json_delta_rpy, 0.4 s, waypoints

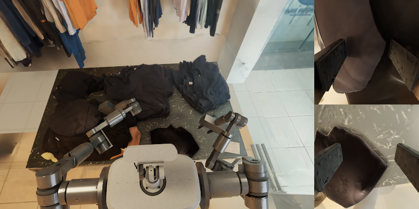R 446 -356 163, 22 25 -94, -39 -86 -33, 66. L 581 387 186, 1 81 -59, 0 -59 -81, 51. Camera -156 -21 1387, 56 -1 -83, -5 -100 -2

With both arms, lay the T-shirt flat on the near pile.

{"right": {"position": {"x": -0.7, "y": 2.9, "z": -0.3}, "rotation": {"roll": 0.1, "pitch": 0.2, "yaw": 0.7}, "grip": 0.68}, "left": {"position": {"x": -0.2, "y": 3.7, "z": -0.6}, "rotation": {"roll": 0.1, "pitch": 0.0, "yaw": 0.1}, "grip": 0.47}}
